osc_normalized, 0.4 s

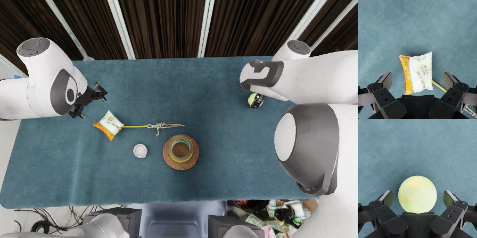R 589 -333 46, -1 0 -100, -90 44 1, 85. L 439 335 156, 0 1 -100, 74 -67 0, 85. Camera 157 -11 818, 37 3 -93, 8 -100 0

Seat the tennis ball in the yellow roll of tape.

[0.004, 0.005, 0.001, 0.000, 0.000, 0.000, -1.00, 0.000, 0.000, 0.000, 0.000, 0.000, 0.000, -0.99]
